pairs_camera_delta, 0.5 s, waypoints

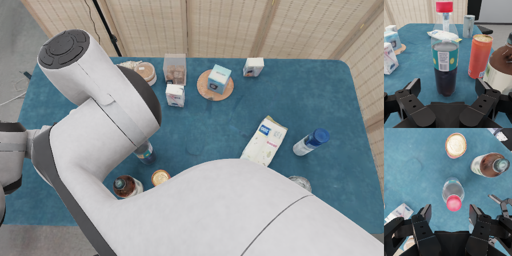R -157 8 595, 1 33 94, -80 57 -19, 59. L -263 70 731, 93 11 36, 3 93 -37, 85. Camera 840, -1 -36 -93

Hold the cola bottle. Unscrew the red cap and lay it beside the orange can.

R: position x=-7 y=+0 z=+1 rotation rx=-2.2 ry=-0.2 rz=+0.0 | L: position x=+1 y=-1 z=+2 rotation rx=+0.5 ry=+0.7 rz=-0.1
